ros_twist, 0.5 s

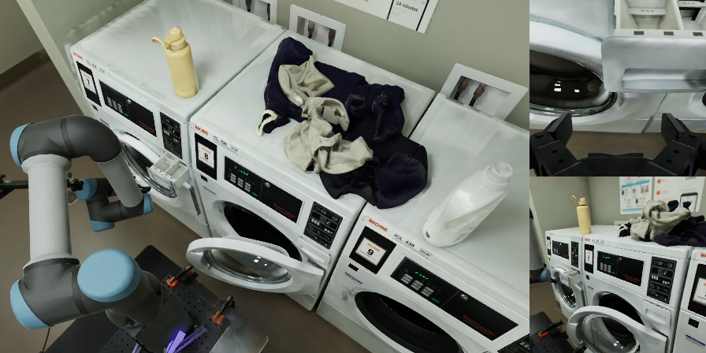R 361 468 -303, 67 1 -74, 2 -100 0, 85. Camera -24 -442 1017, 45 32 -83, 58 -82 0

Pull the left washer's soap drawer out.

finished: true
